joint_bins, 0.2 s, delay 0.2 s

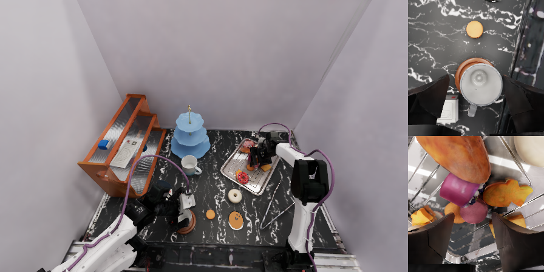R joints 2 126 95 -38 -16 -8, 469 -254 25, 34 27 -90, 24 -95 -19, 62. L joints -30 48 30 -31 32 32, 151 127 101, 19 -74 -65, -97 -26 0, 91. Camera -77 50 847, 68 1 -74, 4 -100 2

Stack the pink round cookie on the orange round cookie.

128 128 127 129 128 128 58 129 133 148 107 127 132 255
